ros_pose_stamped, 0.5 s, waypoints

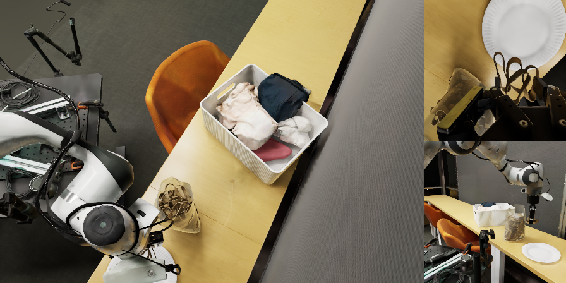R 559 -439 192, -2 2 -100, -99 -14 1, 53. Camera 743 -562 1059, 3 45 -89, 100 -7 0
pose: {position: {x: 0.5593, y: -0.4393, z: 0.1916}, orientation: {x: -0.753, y: 0.658, z: 0.014, w: 0.003}}
gripper: {position: 0.0528}

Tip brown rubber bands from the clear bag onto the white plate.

pose: {position: {x: 0.5417, y: -0.4921, z: 0.1181}, orientation: {x: -0.755, y: 0.656, z: 0.001, w: 0.002}}
gripper: {position: 0.0138}
